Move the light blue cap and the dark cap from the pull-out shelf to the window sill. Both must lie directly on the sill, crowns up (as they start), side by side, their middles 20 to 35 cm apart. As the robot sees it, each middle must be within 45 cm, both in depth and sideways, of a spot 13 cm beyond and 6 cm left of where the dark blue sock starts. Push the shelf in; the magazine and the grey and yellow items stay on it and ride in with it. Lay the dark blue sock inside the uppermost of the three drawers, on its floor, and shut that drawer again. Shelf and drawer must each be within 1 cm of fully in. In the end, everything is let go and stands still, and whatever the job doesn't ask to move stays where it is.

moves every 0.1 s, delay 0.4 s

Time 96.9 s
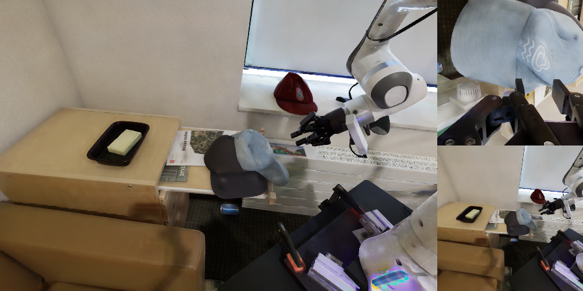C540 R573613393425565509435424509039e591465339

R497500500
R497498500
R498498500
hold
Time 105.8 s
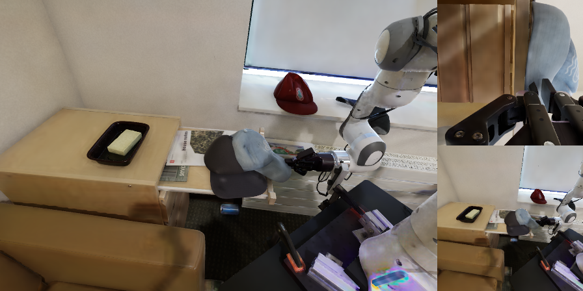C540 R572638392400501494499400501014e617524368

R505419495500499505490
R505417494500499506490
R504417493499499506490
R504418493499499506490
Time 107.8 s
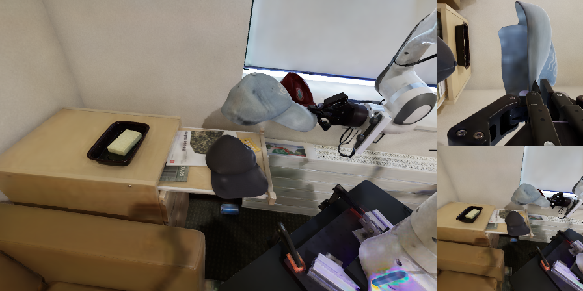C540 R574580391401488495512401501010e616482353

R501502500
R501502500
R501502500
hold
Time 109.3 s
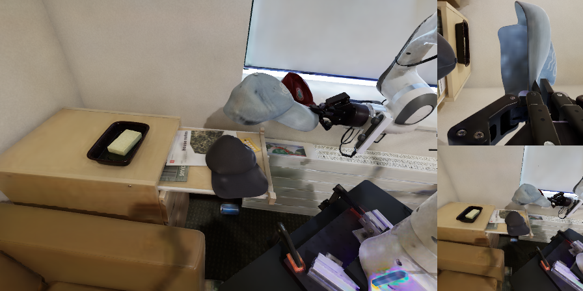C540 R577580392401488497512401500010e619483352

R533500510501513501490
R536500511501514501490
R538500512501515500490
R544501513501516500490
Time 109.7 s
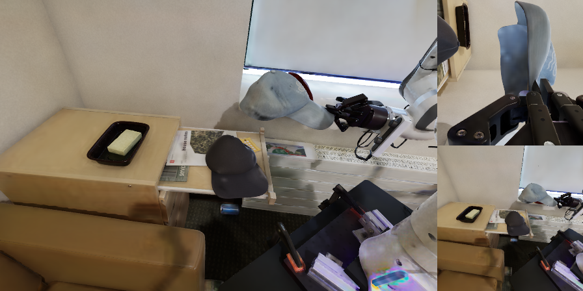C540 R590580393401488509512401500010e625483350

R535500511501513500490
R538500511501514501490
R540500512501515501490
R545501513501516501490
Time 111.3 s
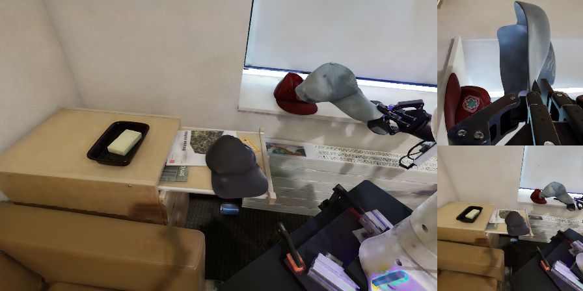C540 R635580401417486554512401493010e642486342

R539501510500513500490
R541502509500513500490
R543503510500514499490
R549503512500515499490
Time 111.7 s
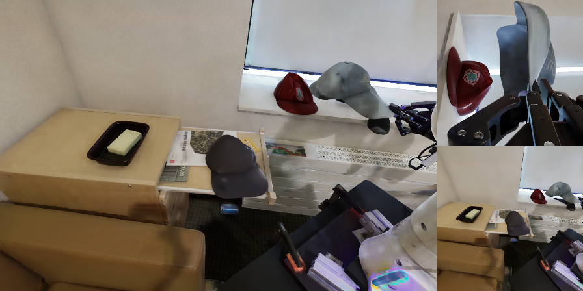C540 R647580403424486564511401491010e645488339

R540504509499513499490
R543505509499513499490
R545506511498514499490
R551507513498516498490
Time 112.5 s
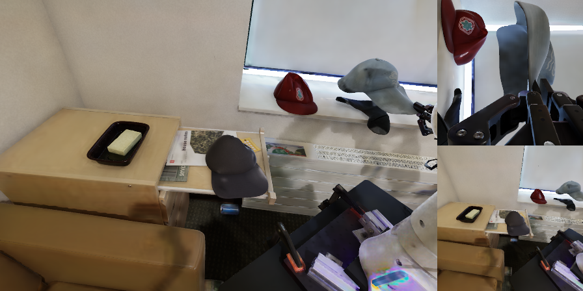C540 R670579406442484580510401488010e651490336

R542506509498513499490
R543507509498513499490
R546508511498514499490
R552508512499516499490
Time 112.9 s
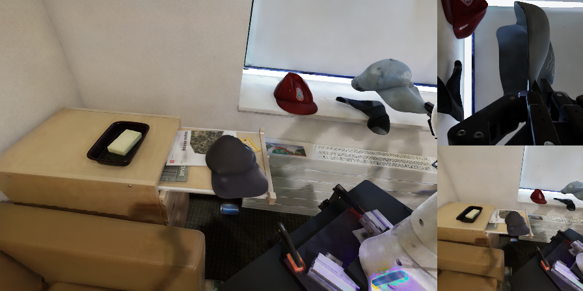C540 R682580408452484586508401487010e653491334

R542507510499513499490
R543508510499513499490
R546510511498514499490
R553511512498515499490
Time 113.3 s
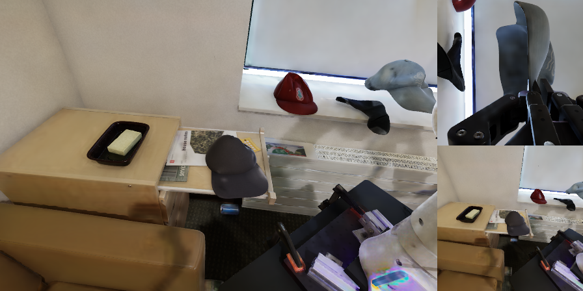C540 R693580410462485591506401486010e655493333

R542509510498512499490
R543511510499512500490
R546513510499513500490
R553515511499515500490
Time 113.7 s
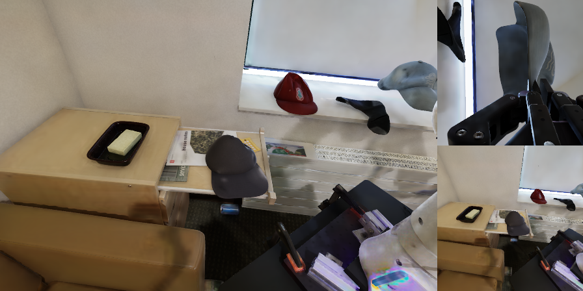C540 R705581411472485595504401486010e656495333

R542513509499512500490
R543514509498511500490
R546515510498512500490
R553517511498513499490
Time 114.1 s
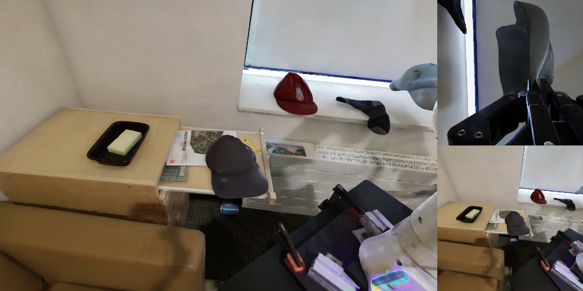C540 R716583413482486597503401486010e658498332

R543514509498511499490
R544516509499511500490
R546518509498511500490
R552520510498513500490
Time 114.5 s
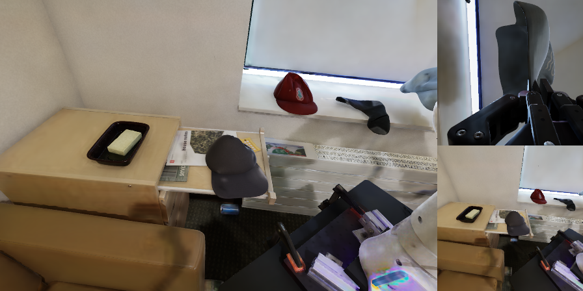C540 R727586415491486599502401487010e660502332

R543517509499510500490
R544517509499510500490
R547518509499511500490
R553520510498513500490
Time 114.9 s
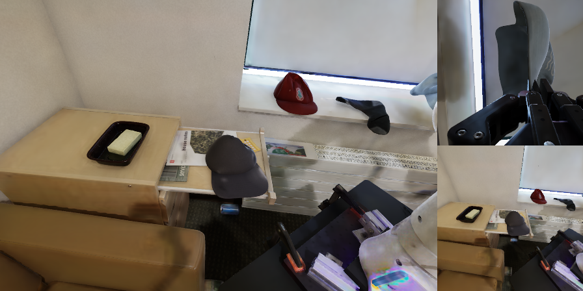C540 R738590416500487599501401487010e662508332

R543516508499511499490
R542520509499510499490
R544523509499510500490
R544525509499510500490
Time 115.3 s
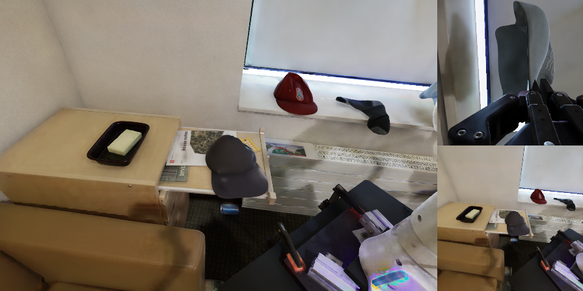C540 R749594418508488599500401488010e664514332

R537533508500509500490
R529538507500507499490
R522537506500506499490
R516535505501505499490
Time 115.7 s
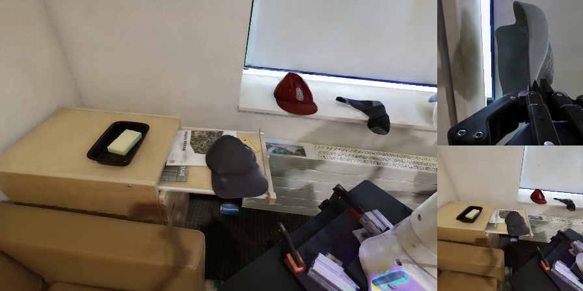C540 R760598419516489598499401489010e666523331

R513529505501504500490
R511525505501503500490
R510521505500503500490
R509517505500503499490
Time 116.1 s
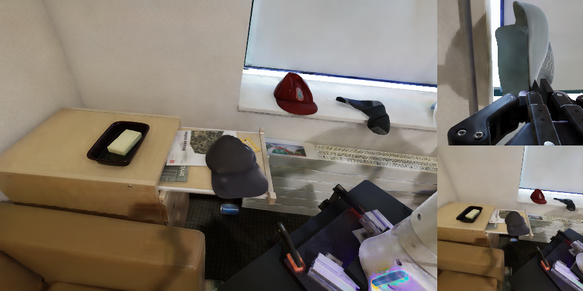C540 R766607420520489597498401489010e667534330

R509516504499503499490
R508517504499504500490
R507517504498504500490
R507518504498504500532
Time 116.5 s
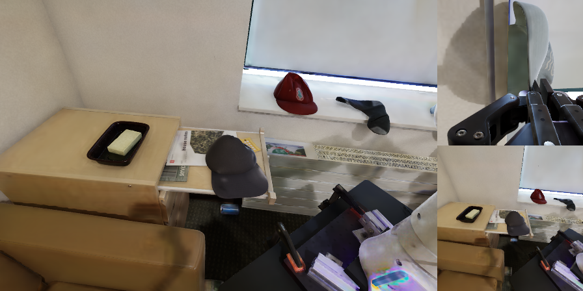C540 R767613420520487597498401488010e667544327

R506519504497504500532
R506518504497504500531
R505513504498503500521
R506509503498503500512
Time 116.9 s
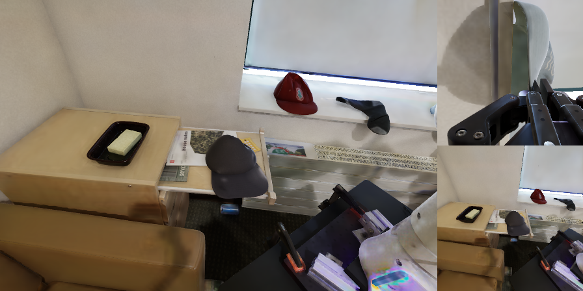C540 R767615420520486597497401486010e666549326

R506507503498503500500
R506506503498503501500
R506507503498503501500
R504506503499503501500
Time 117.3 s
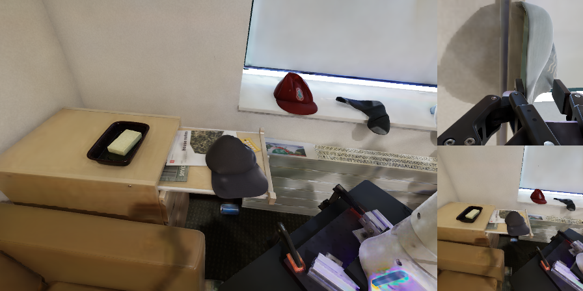C540 R767618420520486597497401487040e666552325

R501505503
R499503503
R499502503
R499500502
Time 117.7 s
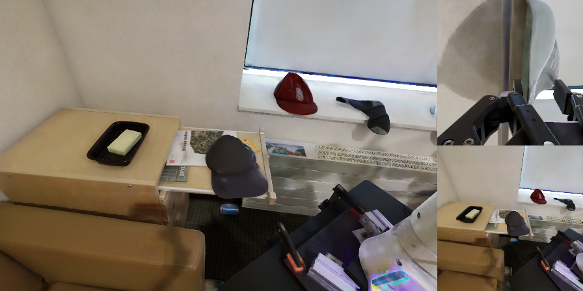C540 R769619420522487597497401487042e665553325

hold
hold
hold
hold
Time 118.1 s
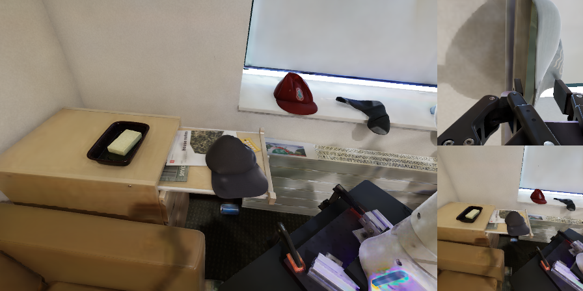C540 R769620421524487596498401488042e665554325

R497500485
R494500471
R490499458
R488495449
R470488457498495499500
R451481470495490499500
R431475485493485499500
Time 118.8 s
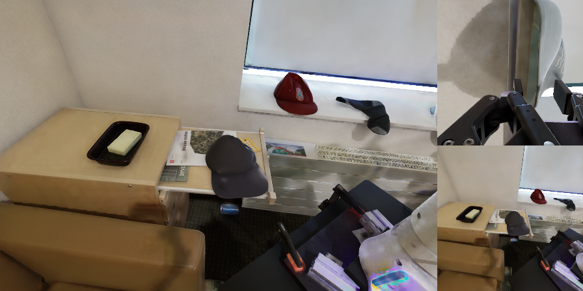C540 R768621418524488596498401488042e666553325

R418470494491483499500
R409468499490482499500
R405467499490481500500
R403466497490481500500
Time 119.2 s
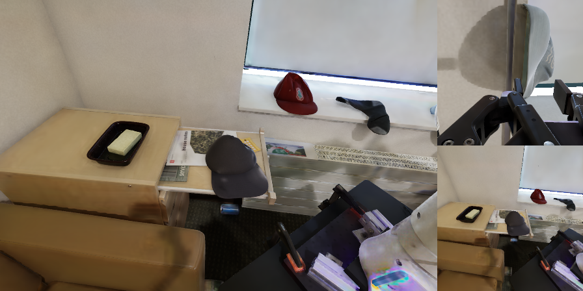C540 R763621407519489597497401489042e668543325

R403466494491482500500
R403466492491482500500
R403466492492482500500
R402466492492481500500e468431508
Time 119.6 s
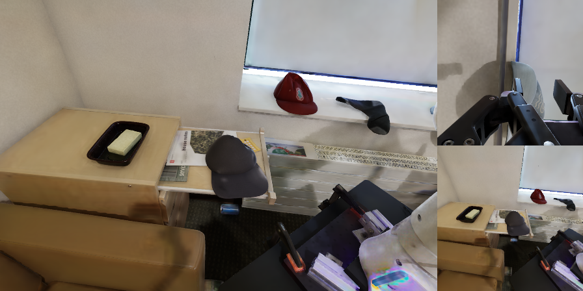C540 R743615409501498600496400498042e666525331

R403465492492481499500e466434505
R403466491492481499500
R405468489492482498500
R405472489491482497500
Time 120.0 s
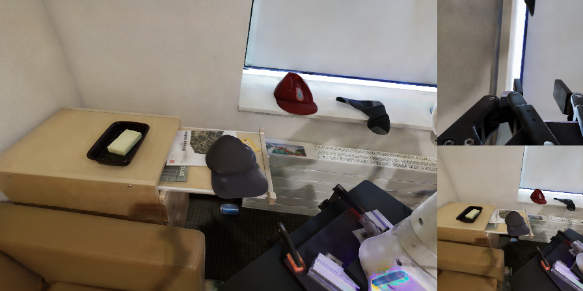C540 R720609409483508598495400507042e659509337

R405475488491482496500
R405478487491482495495
R405479486491482495495
R405481484491482494494
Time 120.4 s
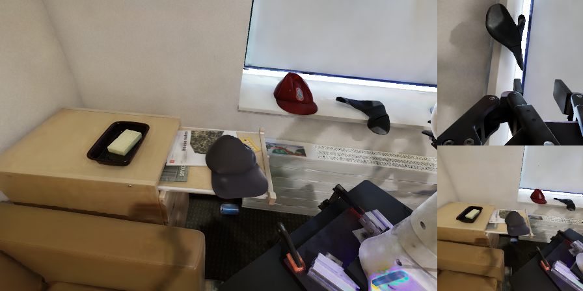C540 R699602410467515593492401513042e651496340

R405482482491482493500
R405484480491482492494
R405485478491482491500
R405487476492482490491
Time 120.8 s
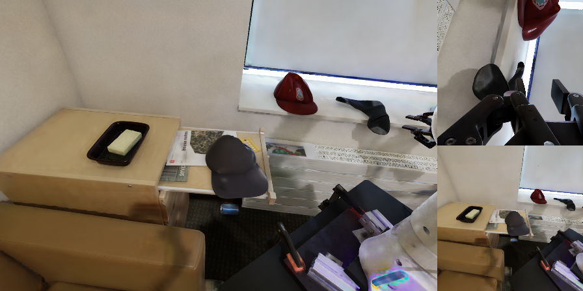C540 R676598409452525584484403520037e640484341

R406488475492481489500
R406490473492481489492
R407491472493481489500
R407491472493481489492
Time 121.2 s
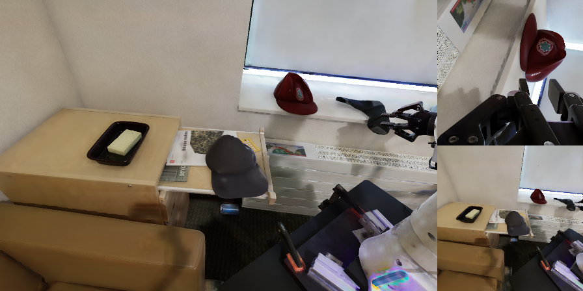C540 R649596408441539570471408527030e625471338

R407492472492481489495
R408492472492481489491
R409492472491481489495
R411493471491481489492
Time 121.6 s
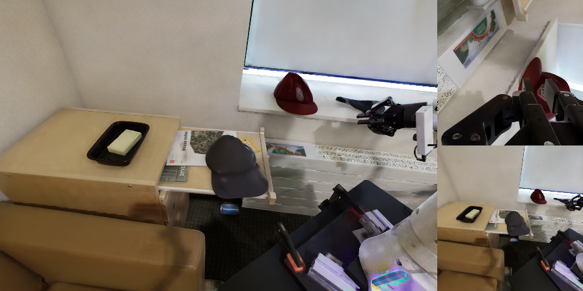C540 R625596405436552556455415528021e613462332

R413494469491481489500
R418496465490482488493
R424497461489482487500
R431499455488483486495
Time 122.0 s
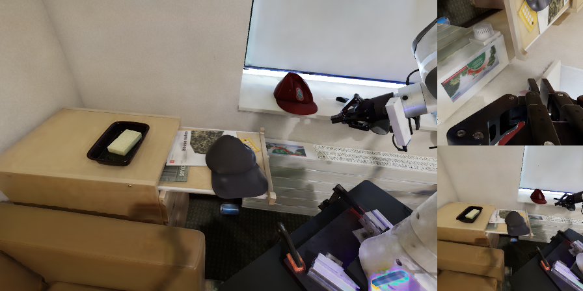C540 R601596402434564540441423526011e604455323

R436501451488484485500
R443503444488484483500
R448504439487485482500
R455506432486486481500
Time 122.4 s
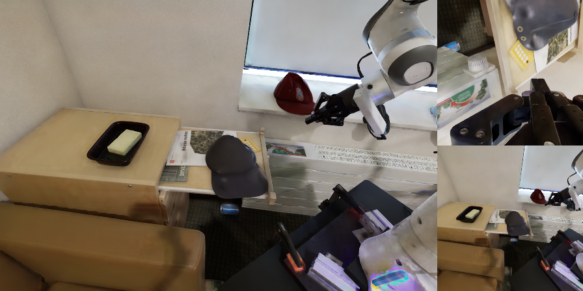C540 R577596396438575522428434522004e597452316

R460507428486486480500
R465508424486487480498
R468509422486487479498
R472511424487488479498
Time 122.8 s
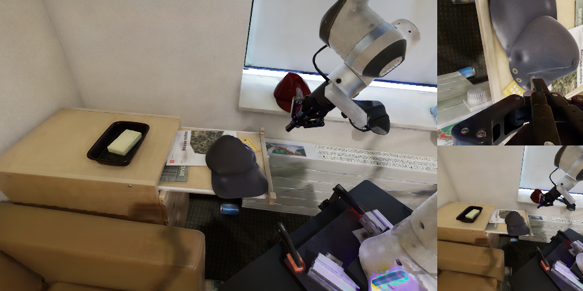C540 R559597384449586503416449518002e592450310

R475513426487488480498
R482522435490490484498
R489531443491492487498
R499544454493495491498
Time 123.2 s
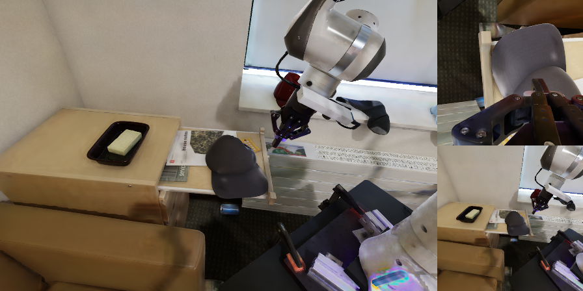C540 R546600366467593484406469513002e588449305

R505555464495496494498
R507545474497497496498
R507531481497497498498e477512522
R504516487498497499498e486507510
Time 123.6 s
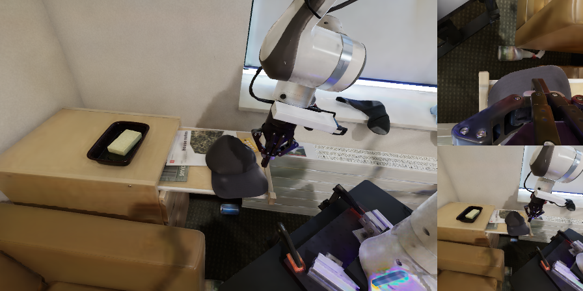C540 R537605350481595474402483508002e584450305

R501506491499496500498
R500502493499496500498
R502501493499497500498
R503501494
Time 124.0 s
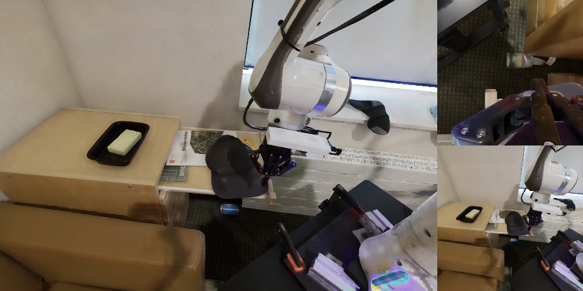C540 R538616344485595472401487508002e577453313

R503501494
R503501494
R502501494
R502500495
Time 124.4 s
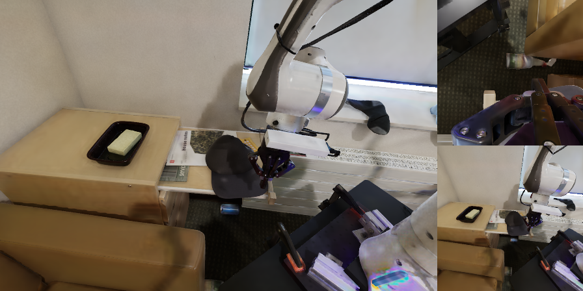C540 R538617344486595472401487507002e575454314

R501499497
hold
hold
hold
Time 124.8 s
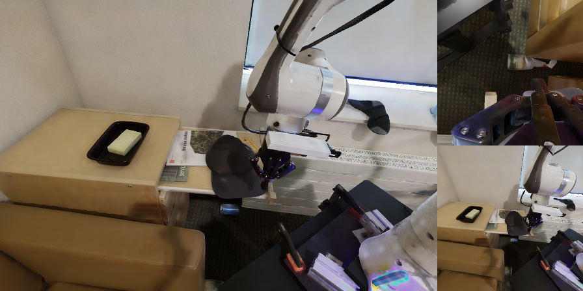C540 R538617343486595471401488506002e575454314

hold
hold
hold
hold
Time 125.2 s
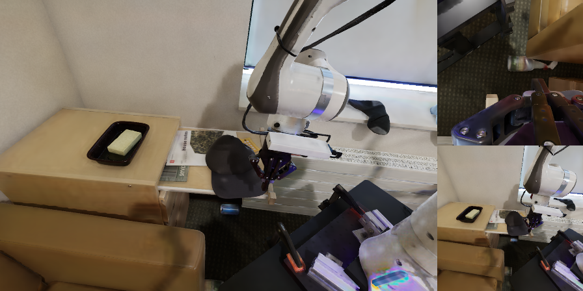C540 R539617342487595471401488506002e575454314

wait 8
R501516501
R501531502
R501534502
R500546505
R498553507
R497547507
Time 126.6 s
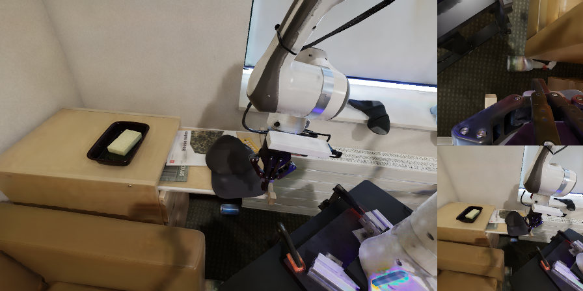C540 R538617342486594471401487506002e575454314

R497548507
R497547506
R497537514502497501498
R499527521503496503498
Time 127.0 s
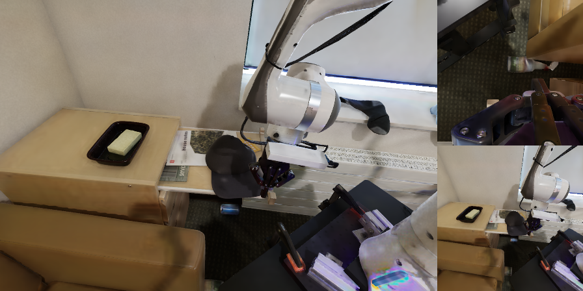C540 R539626341485594470401487507002e569459321

R499518528504496504498
R500512532505496504498
R501510534506496504498
R502509535506495504498
